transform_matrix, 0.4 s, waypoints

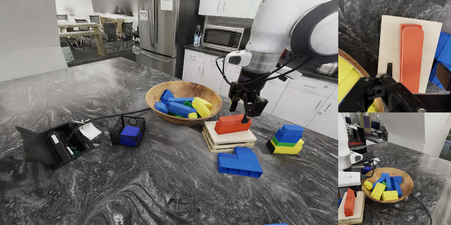R 445 10 130, -1 0 -100, -74 68 1, 66. Camera 427 496 428, 43 -69 -58, -83 -56 4
matrix: -0.676 -0.737 -0.012 0.445 -0.737 0.676 0.004 0.010 0.005 0.011 -1.000 0.130; gripper: 0.066

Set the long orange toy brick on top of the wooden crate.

matrix: -0.681 -0.733 -0.009 0.448 -0.733 0.681 -0.001 0.008 0.007 0.006 -1.000 0.179
